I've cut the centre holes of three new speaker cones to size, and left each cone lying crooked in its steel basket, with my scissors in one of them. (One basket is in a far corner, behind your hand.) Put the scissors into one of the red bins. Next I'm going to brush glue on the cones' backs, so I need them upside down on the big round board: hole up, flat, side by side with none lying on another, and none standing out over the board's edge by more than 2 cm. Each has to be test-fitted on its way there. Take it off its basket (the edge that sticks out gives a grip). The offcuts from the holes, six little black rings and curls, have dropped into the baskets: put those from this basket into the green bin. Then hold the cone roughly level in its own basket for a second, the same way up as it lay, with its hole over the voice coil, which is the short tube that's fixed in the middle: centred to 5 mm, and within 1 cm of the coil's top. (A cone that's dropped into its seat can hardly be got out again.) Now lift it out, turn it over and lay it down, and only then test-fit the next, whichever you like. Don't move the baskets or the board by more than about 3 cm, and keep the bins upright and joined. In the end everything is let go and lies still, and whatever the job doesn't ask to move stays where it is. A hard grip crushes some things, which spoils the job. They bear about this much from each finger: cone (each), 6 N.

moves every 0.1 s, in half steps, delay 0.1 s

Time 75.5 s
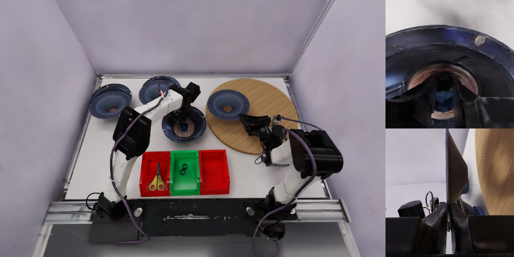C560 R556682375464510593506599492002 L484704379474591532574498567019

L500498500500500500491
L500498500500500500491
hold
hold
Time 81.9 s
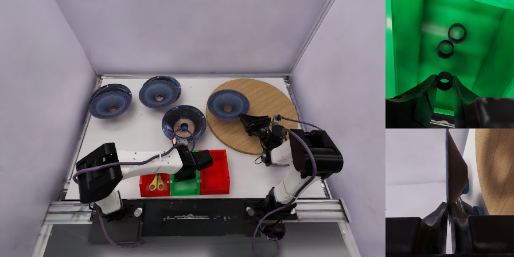C560 R556682375463510593506599492002 L491706311488594533597504524019

hold
hold
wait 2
L499498503500500500521
L501498502500500500521
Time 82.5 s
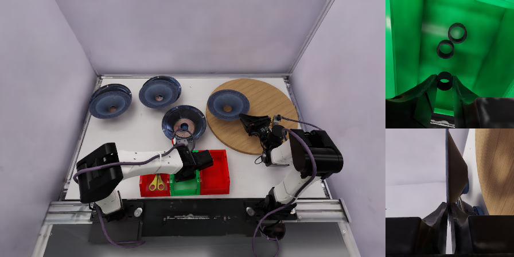C560 R556682375463510593506599492002 L491706311488594533597504524020

L501498502500500500518
hold
hold
hold
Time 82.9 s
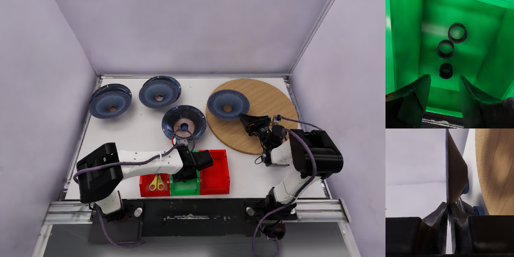C560 R556682375463510593506599492002 L491706311488594533597504524039

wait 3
L501480502
L503462501
L503432503
L501410502
L496412500
L487406505501494487520
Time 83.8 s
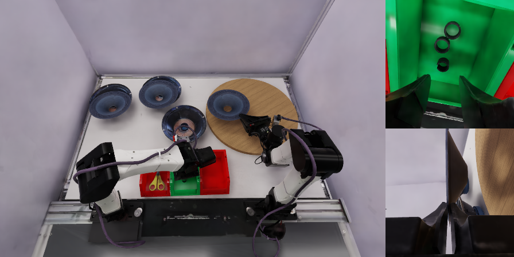C560 R556682375463510593506599492002 L493698312488594533597504524039

L479406513501488478520
L475420523501482465515
L480430534503476455500
L483450537503476451500
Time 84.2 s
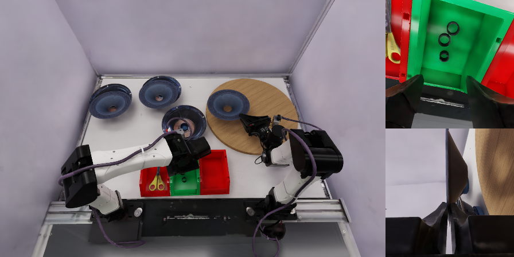C560 R556682375463510593506599492002 L490686315497594533594491532058

L484472535503476451500
R493498499500496500500 L487484542507476449500
R487494499 L493484551510476446500
R474490500499490498500 L493482561515474444500
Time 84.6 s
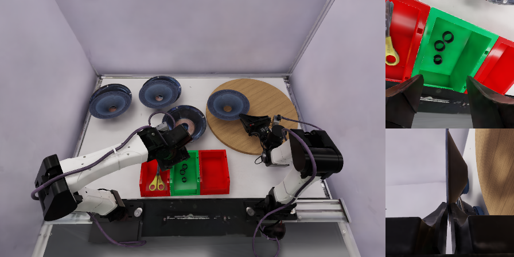C560 R556682375463510593506599492002 L485683321511593535586473544058

R464486502499488498500 L494478570518474445500
R446476501502482499500 L489480576523472445500
R435466501504478498500 L486480582525472446500
R425464497504476498500 L476480584529470449500
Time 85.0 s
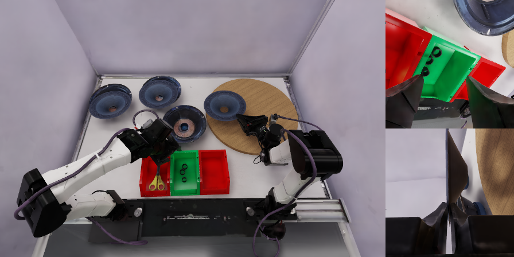C560 R550682375457511590506599491002 L479684330523587544569453555058

R418464495502472499500 L472476588532470452500
R439472495502480499500 L487472566528480462500
R436480492502478499500 L480470567530480463500
R429484486501476497500 L475470569531480465500
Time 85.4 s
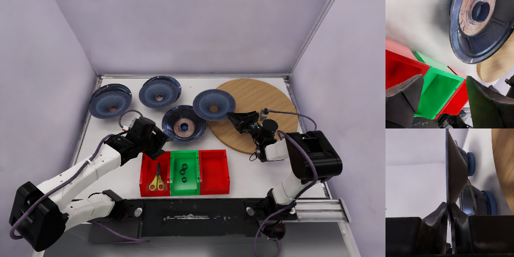C560 R540678374447510584507599492002 L473684340528578556553439559058

R432484487502478499500 L472476562528482469500
R427484485502476499500 L459474567531478472500
R431492486502476499500 L461468566534480473500
R436494488501478497500 L457468563535480475500
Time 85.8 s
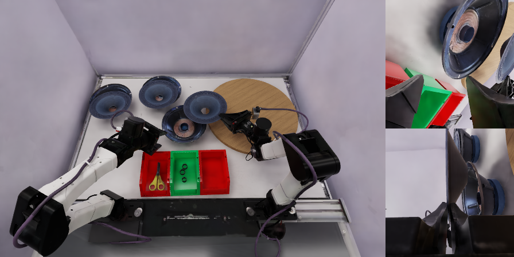C560 R530677371438510578507600494002 L466685348527571565538430560058

R436498486501478497500 L446466564536478476500
R439504484499480498500 L443464561538480477500
R443508483499480498500 L441464557539480479500
R446508484499482498500 L436464555540478481500
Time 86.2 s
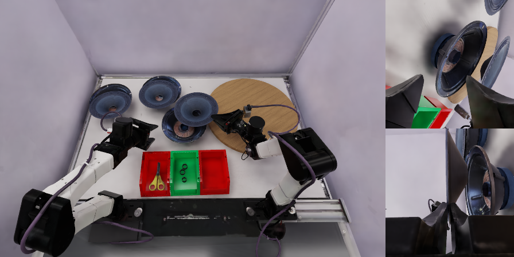C560 R520677368429510570508600494002 L453685356521561577522421557058

R450506484501484497500 L433462552541480483500
R453502487501484497500 L428464550540478486500
R458506487501486497500 L421466544538478488500
R464512491501488497500 L421466535539480490500
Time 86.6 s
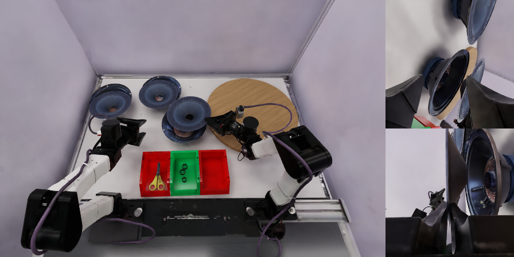C560 R514677366425510565508600495002 L442685362513552584512415551058

R468520490501488497500 L418464532540480492500
R473520492502490499500 L415462525541478494500
R477514497506492500500 L415460520542480496500
R482504499509494501500 L424458515540482498500
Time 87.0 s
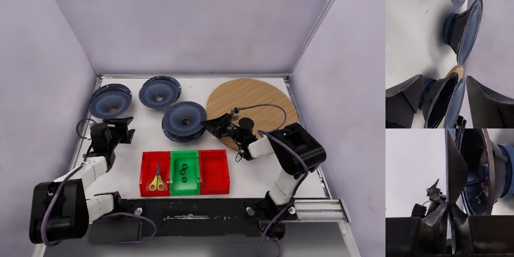C560 R511683364423514562510599491002 L428686365501543590502410543058

R485498500510496502500 L421458509540482503500
R487496501512496502500 L422460505541482505500
R488494503510496502500 L440460501536486504500
R490494502510496502500 L443462498535488507500
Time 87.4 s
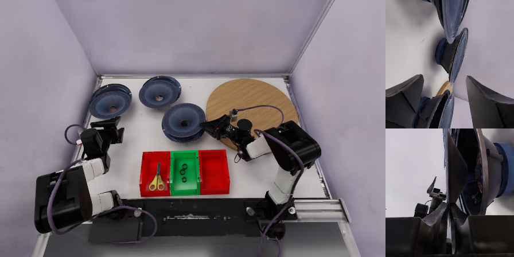C560 R510685364422513561510599492002 L414687365489534593496406534058

R492490501509496501500 L454458498535492507500
R492488501509496501500 L462460498532494508500
R492488501509498501500 L468466496527494508500
R492488501507498501500 L475464497527496508500
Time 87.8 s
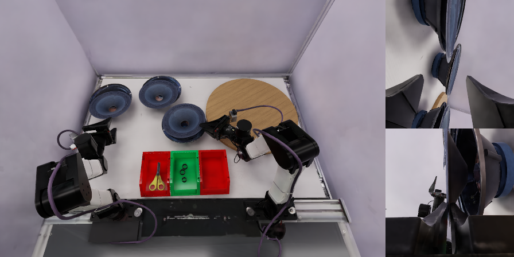C560 R510685363422513561510599493002 L408687365483528594495404528058

R493488503507498501500 L479466496525498509500
R494492502 L481476497523498508500
R496496502 L488476498521500509500
L493474499521500509500
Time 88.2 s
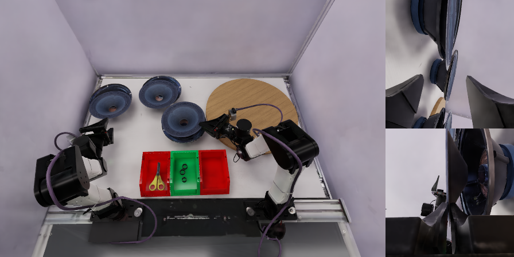C560 R509683364421510561509599496002 L404688365480525595495403524058

L493474499520500507500
L495476498518500508500
L495474498518500506500
L497474499516502506500
